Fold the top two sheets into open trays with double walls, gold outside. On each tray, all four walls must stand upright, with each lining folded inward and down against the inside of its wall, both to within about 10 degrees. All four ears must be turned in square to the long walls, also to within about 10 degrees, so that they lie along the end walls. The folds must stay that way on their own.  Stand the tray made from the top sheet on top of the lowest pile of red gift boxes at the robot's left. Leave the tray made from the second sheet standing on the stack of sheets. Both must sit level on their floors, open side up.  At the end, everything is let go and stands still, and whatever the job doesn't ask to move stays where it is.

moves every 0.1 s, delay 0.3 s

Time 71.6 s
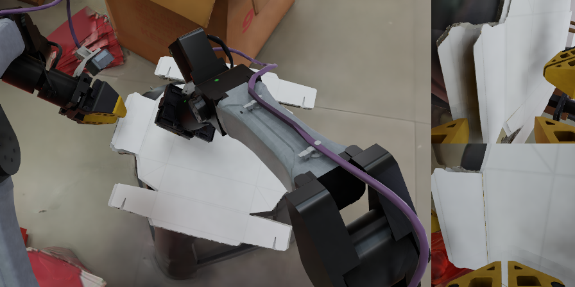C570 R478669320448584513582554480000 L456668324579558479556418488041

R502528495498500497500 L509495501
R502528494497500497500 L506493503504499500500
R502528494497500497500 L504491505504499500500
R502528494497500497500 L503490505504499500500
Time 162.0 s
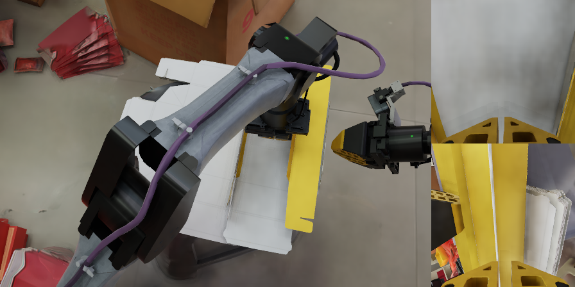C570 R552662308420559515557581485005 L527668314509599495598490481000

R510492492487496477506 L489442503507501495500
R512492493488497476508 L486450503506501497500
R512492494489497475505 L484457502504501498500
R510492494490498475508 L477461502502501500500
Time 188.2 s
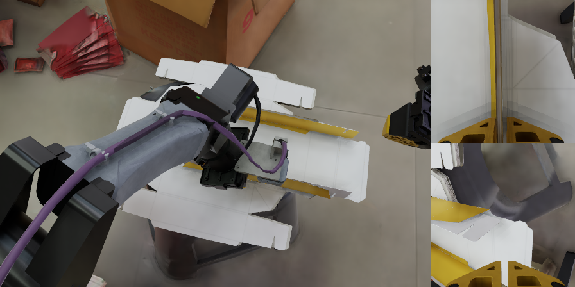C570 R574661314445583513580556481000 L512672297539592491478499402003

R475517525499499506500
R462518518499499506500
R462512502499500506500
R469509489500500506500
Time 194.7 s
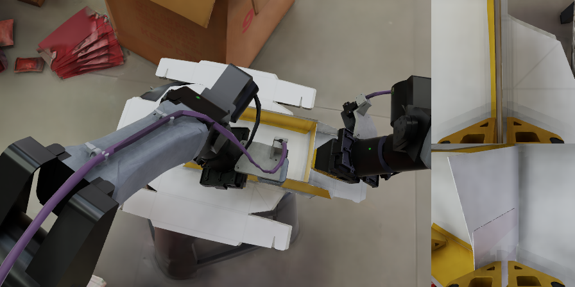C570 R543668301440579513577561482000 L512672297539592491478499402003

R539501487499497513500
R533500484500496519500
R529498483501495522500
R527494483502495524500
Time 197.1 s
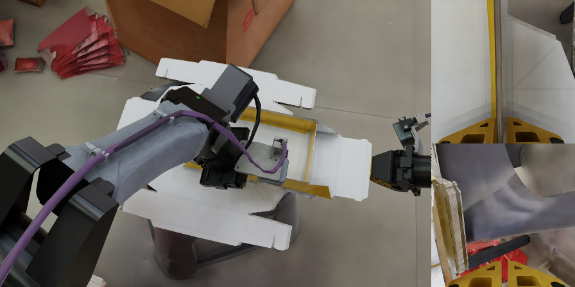C570 R569679303419555520555583492000 L512672297539592491478499402003

R474468491494501504500
R480477489494501504500
R490486489495502504500
R494490488495502504500
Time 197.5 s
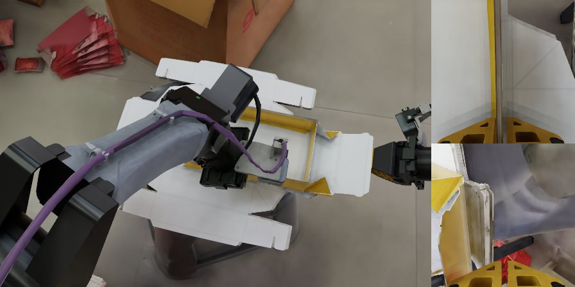C570 R564671304419555519555583492000 L512672297539592491478499402003

R496490489496501503500
R496490490496501502500
R496490490496501502500
R496490490497501502500
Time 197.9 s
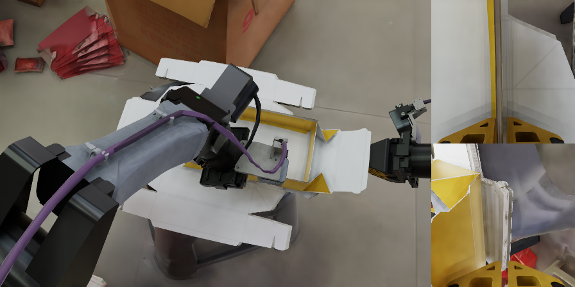C570 R562670304418555519554584490000 L512672297539592491478499402003

R498491493498500502500
R498495496
R499498498
hold
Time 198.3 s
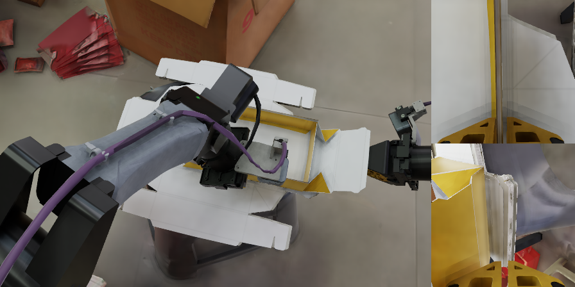C570 R561668302418554518553584488000 L512672297539592491478499402003

hold
hold
hold
hold
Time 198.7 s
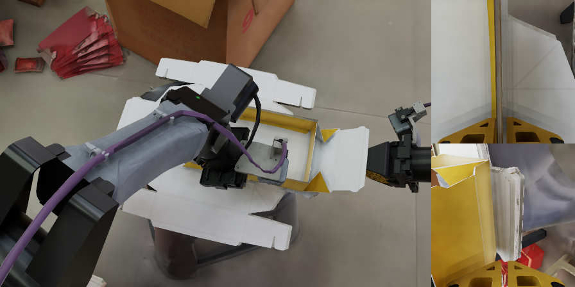C570 R561667301417553517551585486000 L512672297539592491478499402003

hold
R501501501
hold
hold
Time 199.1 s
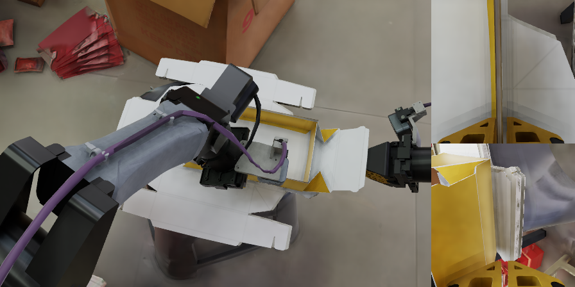C570 R561667301417553517552585488000 L512672297539592491478499402003

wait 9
R495509502
R489517503
R484520504
R478521502
R477515502497502501500
R479508503497502501500
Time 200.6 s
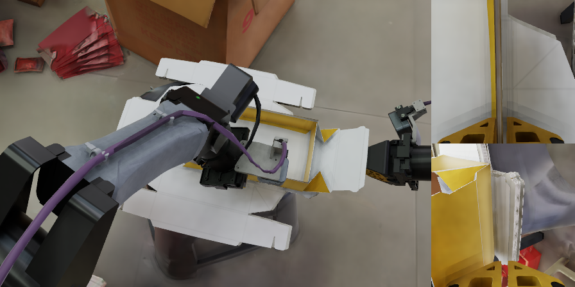C570 R560669302418554518553584490000 L512672297539592491478499402003

R479496504498503501500
R477486505
R475481505
R474480507
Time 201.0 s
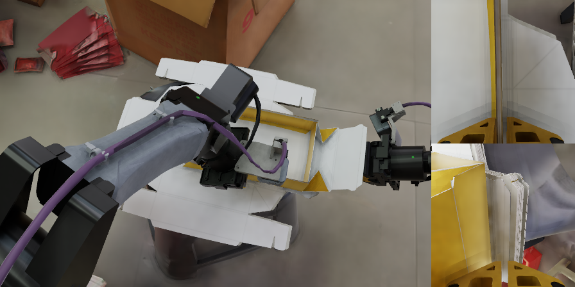C570 R554672303418554516553584488000 L512672297539592491478499402003

R486477505501502502500
R498473502501502502500
R505465500501503502500
R505456500
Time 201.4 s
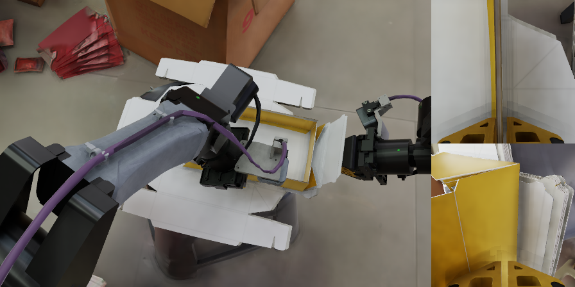C570 R546667304418555516553584488000 L512672297539592491478499402003

R503457500
R500462499
R497477497
R495486497
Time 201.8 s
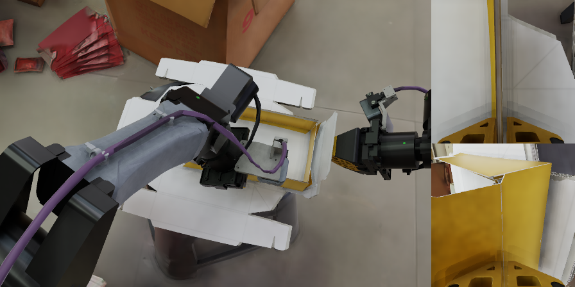C570 R547657305418554518553584489000 L512672297539592491478499402003

R488491500
R481493503
R475495504
R472499505
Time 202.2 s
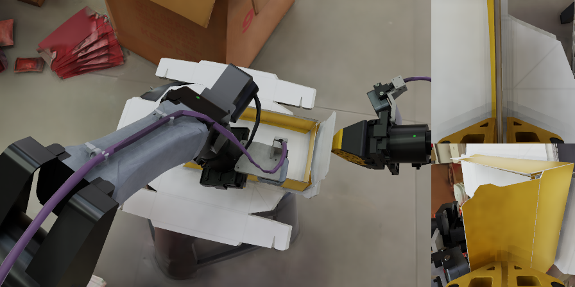C570 R547653305418554518552584488000 L512672297539592491478499402003

R481500505
R487504506
R490506506
R489508505
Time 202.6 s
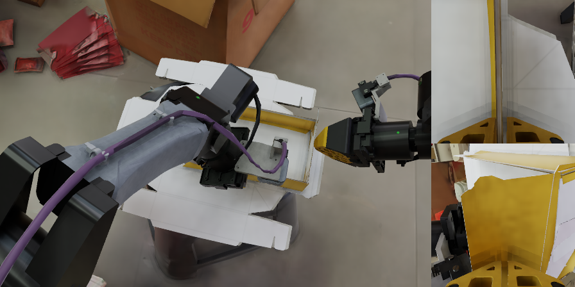C570 R539653305417554516552584487000 L512672297539592491478499402003

R489506504
R491506504
R492507503
R493508503
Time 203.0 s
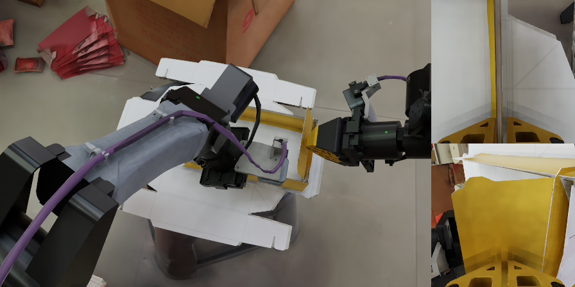C570 R537655306417554517552584486000 L512672297539592491478499402003

R493510502
R493511502
R494510501
R495508501
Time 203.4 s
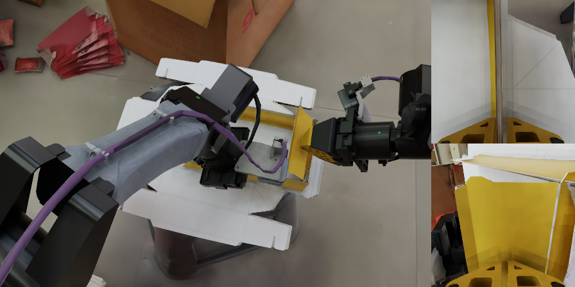C570 R536656307417554518552584486000 L512672297539592491478499402003

R496507500
R496507500
R496507499
R497507499
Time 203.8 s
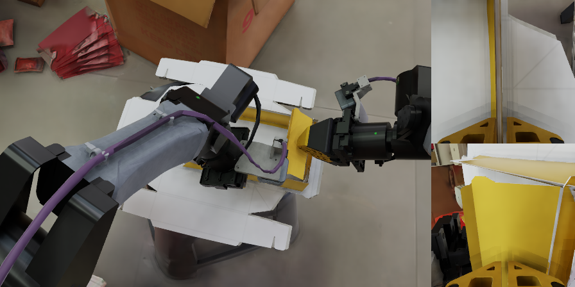C570 R535657307417553518552584487000 L512672297539592491478499402003

R497506500
R499504500
R499503500
R500502499
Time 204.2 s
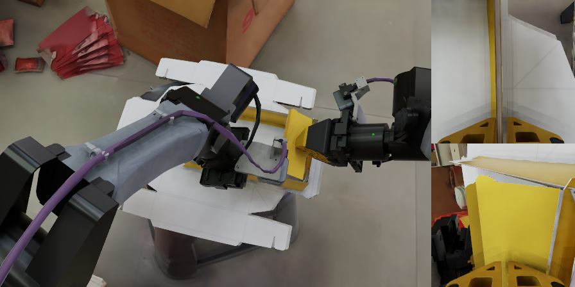C570 R535658307417553519552585487000 L512672297539592491478499402003

hold
hold
hold
R506495498 L500500500500500500535
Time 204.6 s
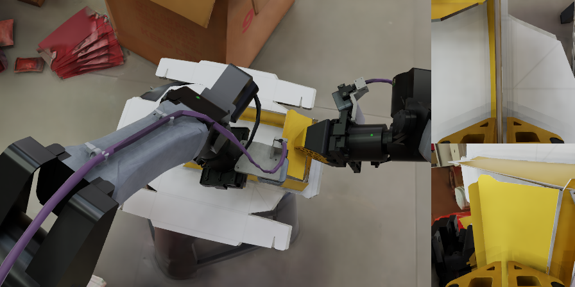C570 R534658307417553519552585487000 L512672297539592491478499402003

R511489497 L500500500500500500535
R515486498498499497514 L500496500500500500523
R516483498497498494506 L500492500
R516484500497498490505 L500480500
R516490497495498486500 L500468500
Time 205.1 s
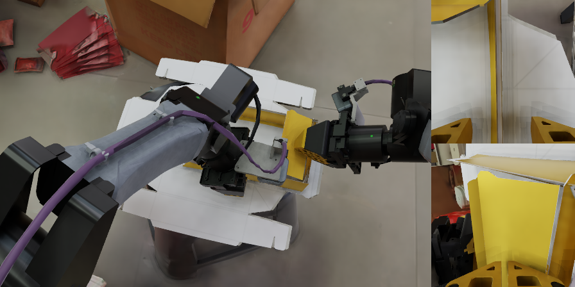C570 R535658306417553517552585486002 L512672297539592491478499402036

R516494495493498483507 L500455500
R516494495493497482506 L501447501
R516494495493497481508 L499451499
R515495494493497481505 L497459496
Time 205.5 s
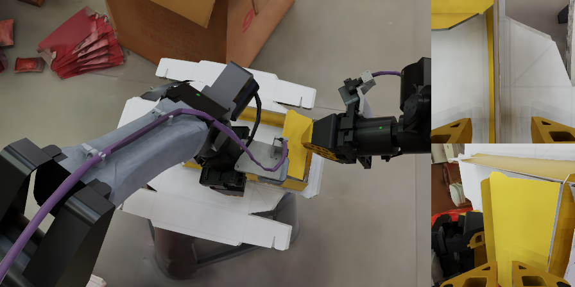C570 R538655307421560514558580484007 L513668297539592491478499402036

R514496492493497480507 L495473493497500502500
R514495492493498480505 L495481493497500502500
R516494493493498479507 L485487497495493502500
R517492494494499479505 L476489502494486502500
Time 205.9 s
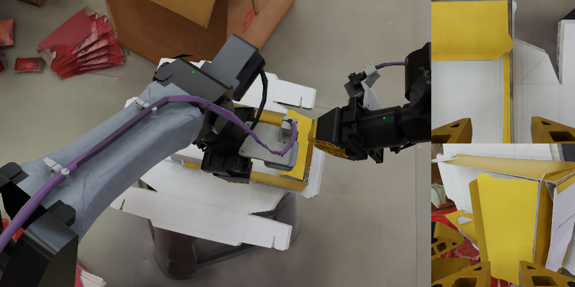C570 R540653307430571509569570481017 L514655298540591493478502402036

R515492495494500479507 L467490506492480502495
R513493495494500479505 L462493506490477502495
R510493495495500479507 L461498501488477502494
R509493497496501479505 L462501498487477502500
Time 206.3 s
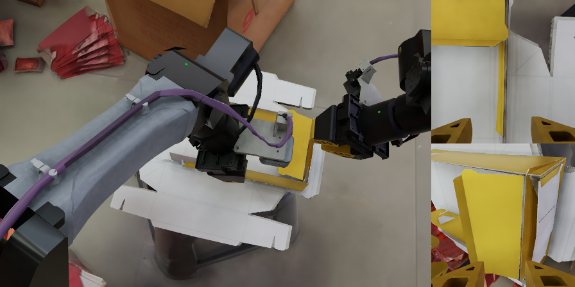C570 R542653306442581504579558480026 L509653300539592493487498401035

R508495497497501479507 L464501497487477501500
R508494498497502478505 L466499498487477500500
R508494500498502478507 L466498498487476500495
R508493501499502478505 L467498498487476499495
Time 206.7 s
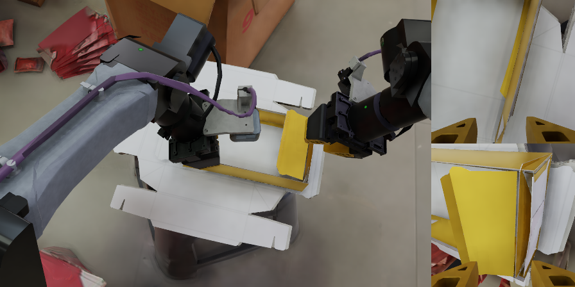C570 R541654306455589499587544479034 L497654304538592494511490401029

R509494501500502478507 L467498497486476499494
R509495500500503477505 L467498497486477498500
R510495501501503477507 L467498497486477498495
R510495502502503477505 L468499497486477498500
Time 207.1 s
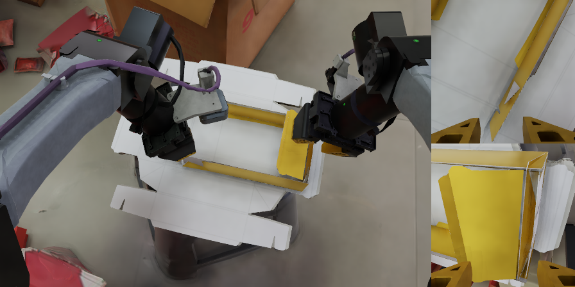C570 R538654306469595497593530480043 L485654307538592496534481408023

R511495503502503477508 L469500497486477498495
R511495504503503477505 L470500497485477497500
R513494505502503482500 L470501498485477497495
R515495504501503486500 L470502499485476497500
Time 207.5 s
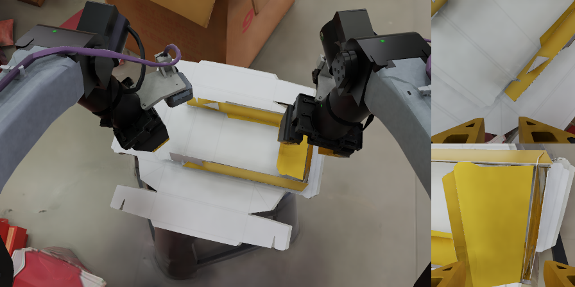C570 R536655305484599498597515480053 L474654310539592497554474420017

R517495503500503489500 L470503501485476496500
R516495502500503491500 L470503504485476496500
R515494502500502492500 L470505505485477495500
R514494502500502492500 L471505504484477495500
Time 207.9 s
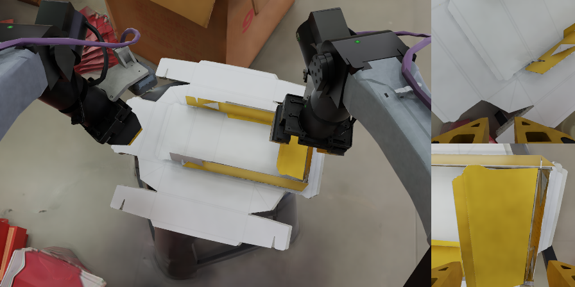C570 R535655306493600499598507480055 L463654311541591498571467438013

R512496501500502493500 L472505503484477495494
R509498500500501495500 L472505502484477494494
R506500499500501497500 L483505499487483495500
R503500500 L485505499488484495500
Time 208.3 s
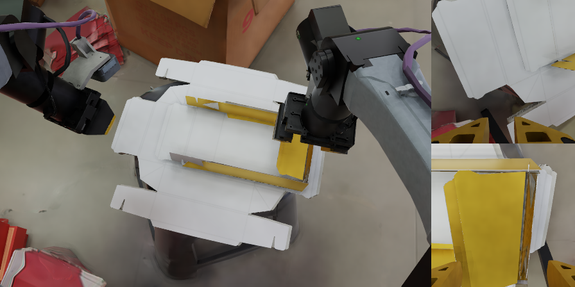C570 R537653307497600500598503479055 L452654315543590500583461460009

L487504499488485495500
L485504501488485494500
L489504499490489495500
L491505497490490495495
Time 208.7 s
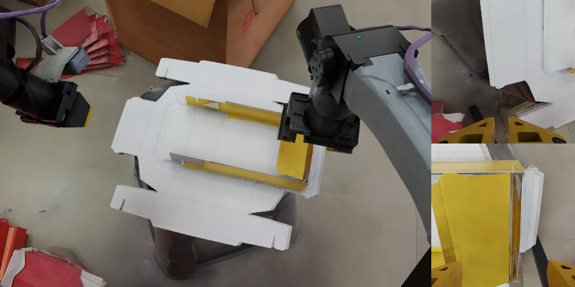C570 R538653306500600499598499478055 L445655316544590501587457476005

L495504497490492495495
L495504498491492495500
L493505498491492495500
L493505497491492495500
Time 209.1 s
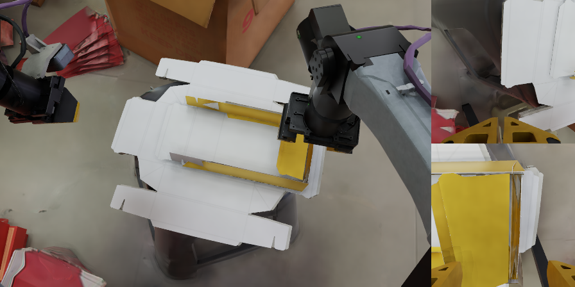C570 R538653306500600499598499478055 L441655318545589502589456487000

L494505498491492495500
L494505498492492495500
L498505497492494495500
L500504496493496495500
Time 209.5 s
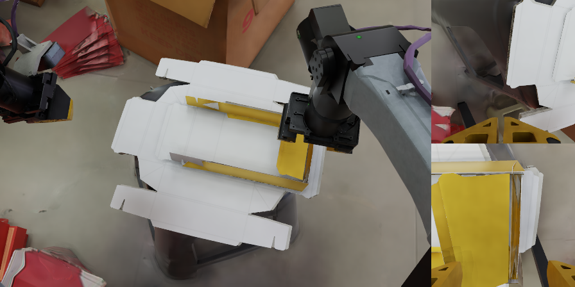C570 R538653306500600499598499478055 L437655319546589503589455494000

L502504496494497495500
L503504496494498495500
L503504496494498496500
L502505495494498496500
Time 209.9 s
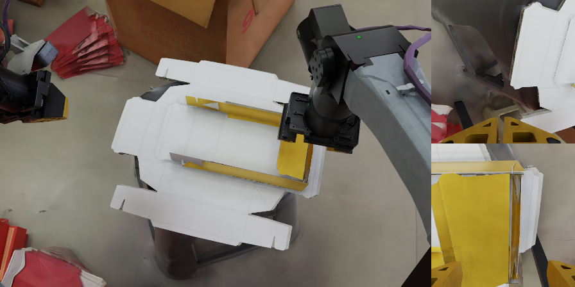C570 R538653306500600499598499478055 L436655319546589503589454498000

L502504496495498497500
L501502496496499498500
hold
hold
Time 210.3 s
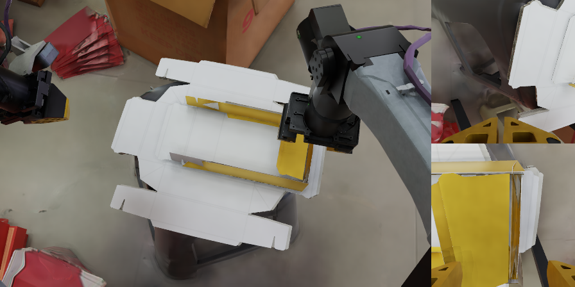C570 R538653306500600499598499478055 L437656318548588500588452501000

hold
hold
hold
hold
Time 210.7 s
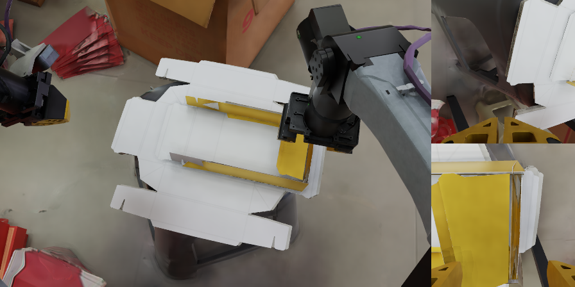C570 R538653306500600500598499478055 L437656318549587499587451502000

R501509499500500500505
R503518499500500500505
R503524500
R502525503
R500525506
R499526505
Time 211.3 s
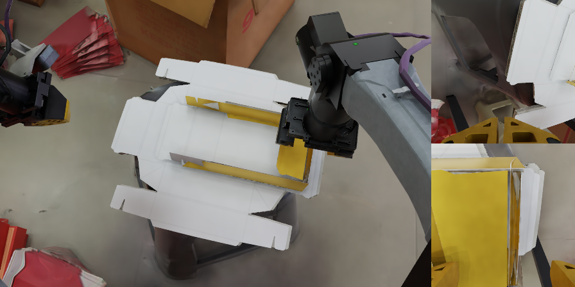C570 R539658305501600498598499478059 L437656318549587499587451502000

R499524505
R499523504
R498520504
R498518503
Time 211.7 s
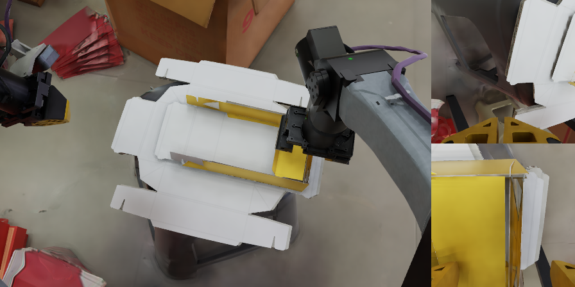C570 R539663305500600500597500478059 L437656318549587499587451502000

R498516502
R498516501
R498516500
R498516500
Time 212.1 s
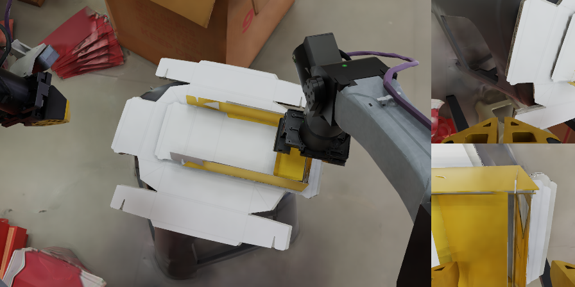C570 R539667306500600501597500478059 L437656318549587499587451502000

R498514499
R498511499
R498509499
R498508498
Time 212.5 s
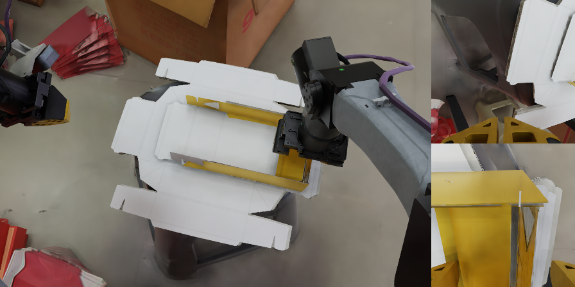C570 R539669307500600501597500478059 L437656318549587499587451502000

R498508498
R498508498
R499507498
R500505499
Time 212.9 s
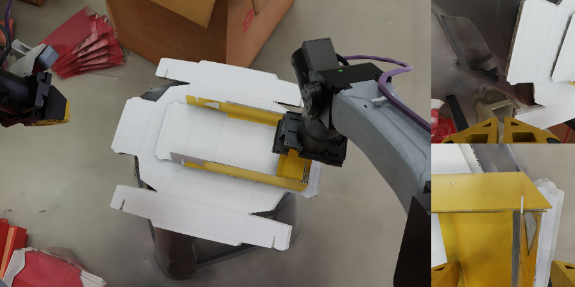C570 R539670307500600502597500478059 L437656318549587499587451502000

R500502499
hold
hold
hold
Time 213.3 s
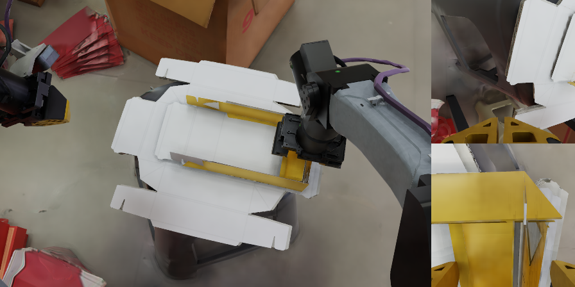C570 R539672306500600500597500478059 L437656318549587499587451502000

R503500499500500500485
R506500499500500500485
R506500498500499500492
R507499498500499500482
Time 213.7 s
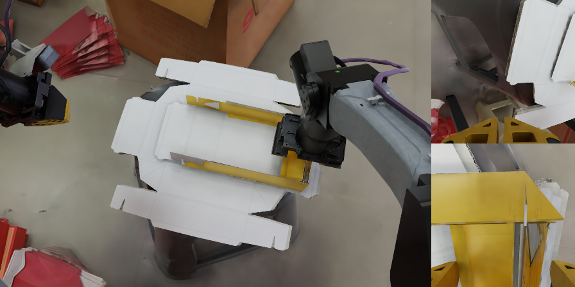C570 R539672306500600500597500478053 L437656318549587499587451502000

R509498498500499500482
R508496499500499500474
R506495501501499500482
R504495501501498500480
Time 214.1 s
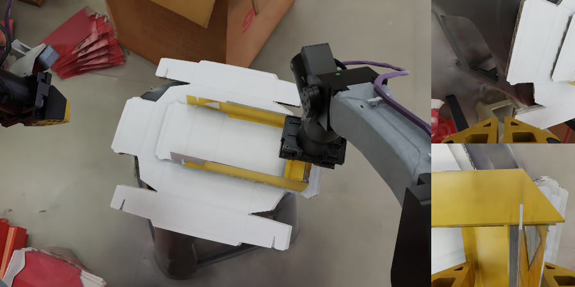C570 R540673305500600499597499477028 L437656318549587499587451502000

R503495501501498500488
R502495501
R502495501
R502495500
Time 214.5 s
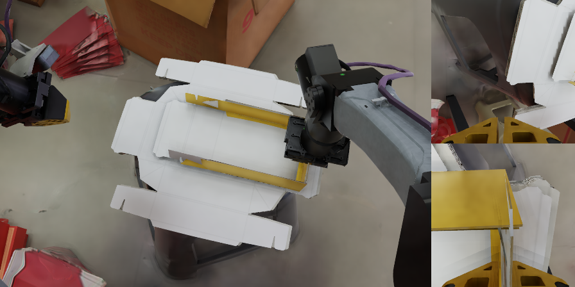C570 R541673305500600499597499477003 L437656318549587499587451502000

R502495500
R501495500
R501495500
R501495500
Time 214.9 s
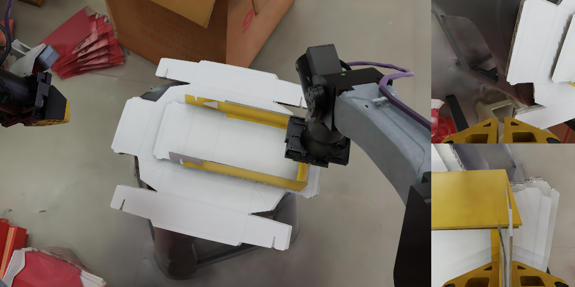C570 R541673305500600499598499479003 L437656318549587499587451502000

R501495500
R500496500
R499496500
R499497500
